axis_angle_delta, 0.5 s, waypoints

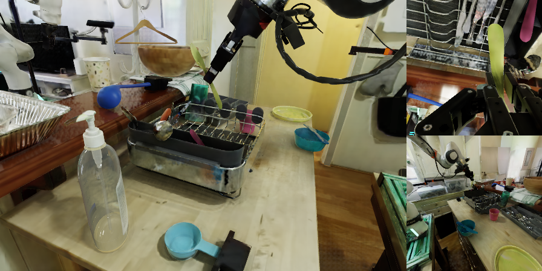R 585 135 292, 52 0 -85, -19 97 -12, 16. Camera 388 611 396, 36 -82 -44, -91 -42 4

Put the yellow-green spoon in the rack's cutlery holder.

position: -0.8 4.3 -0.9; rotation: 0.54 -0.50 -0.68 10.6; gripper: 0.0
